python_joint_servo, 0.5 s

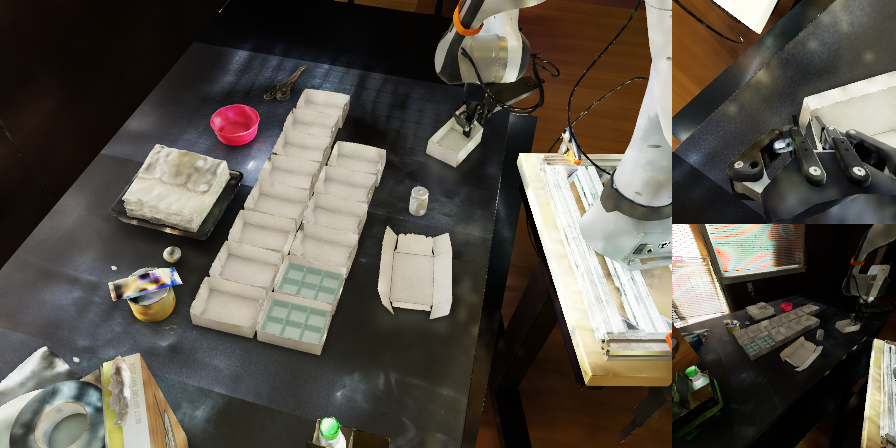R joints -12 27 -36 -146 49 163 -34, 227 -362 16, -3 -2 -100, 85 53 -3, 24. Camera 580 717 916, -1 -65 -76, -100 1 0
arm.servo_j([-0.208, 0.471, -0.625, -2.545, 0.853, 2.840, -0.588])
arm.gripper.move(0.024)

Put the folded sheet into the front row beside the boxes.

arm.servo_j([-0.281, 0.423, -0.553, -2.552, 0.777, 2.844, -0.939])
arm.gripper.move(0.000)
